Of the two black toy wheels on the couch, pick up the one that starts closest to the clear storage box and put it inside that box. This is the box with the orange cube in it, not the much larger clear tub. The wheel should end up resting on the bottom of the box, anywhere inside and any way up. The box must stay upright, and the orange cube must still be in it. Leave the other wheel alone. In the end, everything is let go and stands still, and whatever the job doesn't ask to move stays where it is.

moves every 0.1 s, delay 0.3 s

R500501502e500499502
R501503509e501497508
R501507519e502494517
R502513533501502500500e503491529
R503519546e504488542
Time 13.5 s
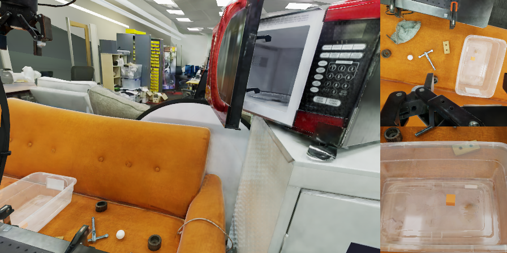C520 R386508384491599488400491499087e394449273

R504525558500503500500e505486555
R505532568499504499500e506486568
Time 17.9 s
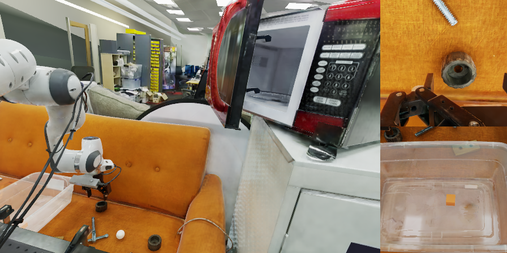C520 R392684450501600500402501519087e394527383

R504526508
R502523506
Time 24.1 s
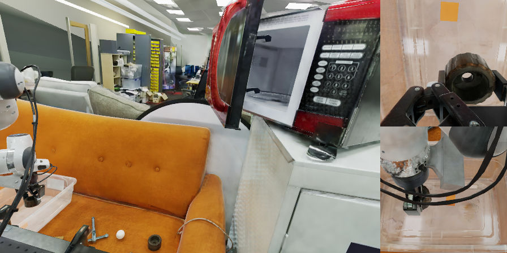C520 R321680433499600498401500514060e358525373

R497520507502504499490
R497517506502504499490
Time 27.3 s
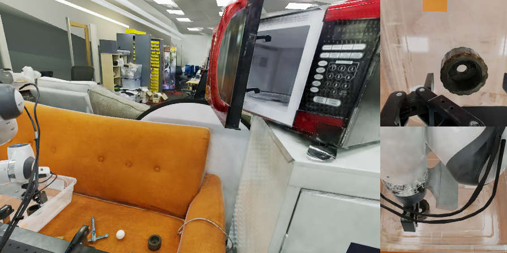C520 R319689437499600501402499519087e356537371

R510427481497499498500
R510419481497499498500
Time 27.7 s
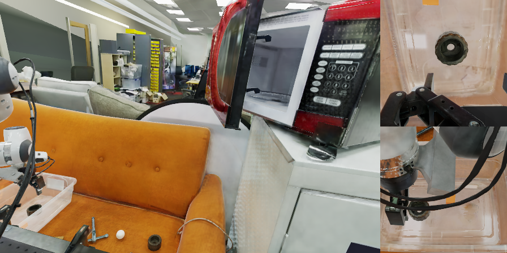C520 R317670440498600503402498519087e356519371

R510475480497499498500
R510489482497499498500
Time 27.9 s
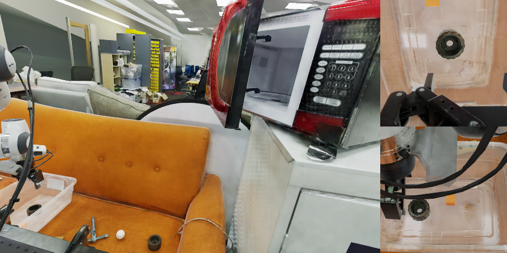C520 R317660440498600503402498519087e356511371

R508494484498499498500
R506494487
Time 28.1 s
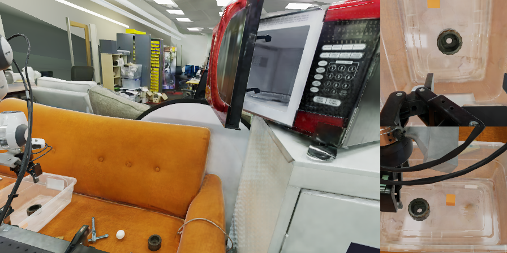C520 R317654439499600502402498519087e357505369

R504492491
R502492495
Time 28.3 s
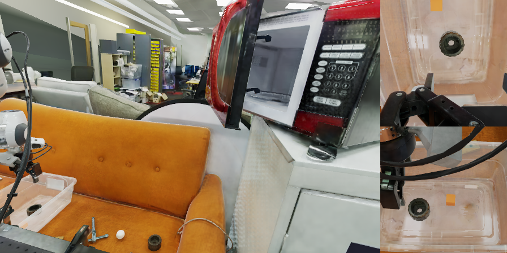C520 R318653438499600501402499519087e357503369

R501494498
R501497500
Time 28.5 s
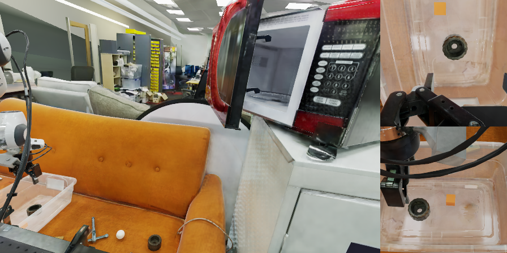C520 R319653436500600500402500519087e357502369

hold
R500502501
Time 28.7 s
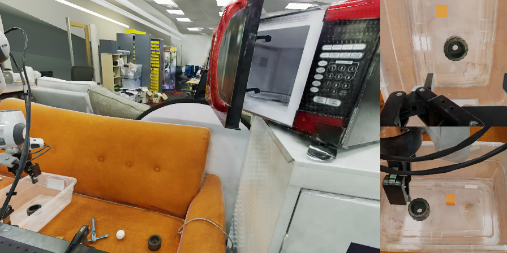C520 R319652435500600500402500519087e357501368

R499503501
R499503501
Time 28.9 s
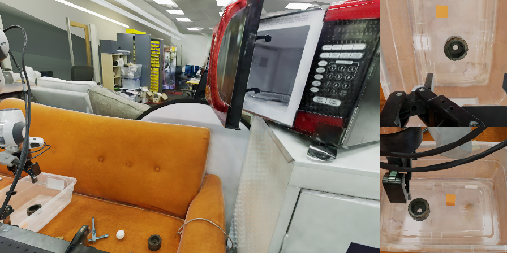C520 R320651435500600500402500519087e357500368

R499503501
R499503501
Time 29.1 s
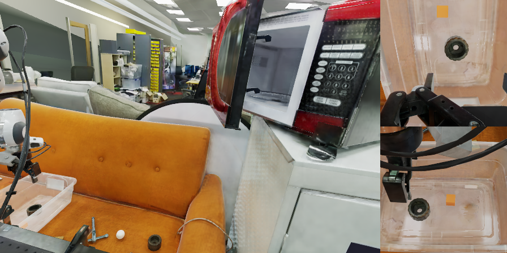C520 R320651435501600500402501519087e357500368

R499503501
R499503501
R499503501
R499503501
R499502502
R499502502
R499501503
R499501503
R499500502
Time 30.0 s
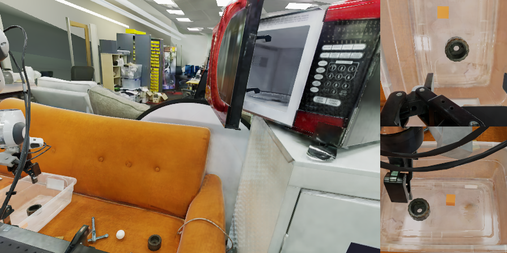C520 R320651434501600500402501519087e357500368

hold
hold
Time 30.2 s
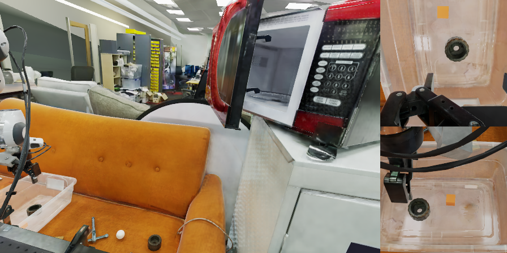C520 R320651435501600500402501518087e357500368

hold
hold
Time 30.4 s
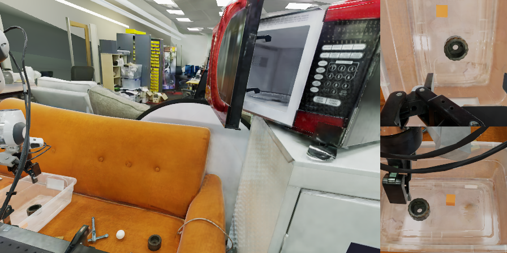C520 R320651435500600500402500518087e357500368

done
